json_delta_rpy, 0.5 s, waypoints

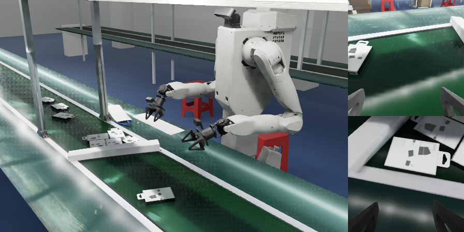R 497 -246 124, 58 40 -71, 53 -85 -4, 65. L 450 238 151, 94 -2 -34, -2 -100 2, 89. Camera 1061 1696 879, -33 -88 -34, -94 35 0

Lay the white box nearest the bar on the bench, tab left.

{"right": {"position": {"x": 46.2, "y": -12.9, "z": -2.6}, "rotation": {"roll": -9.3, "pitch": 11.6, "yaw": 18.6}, "grip": 0.61}}
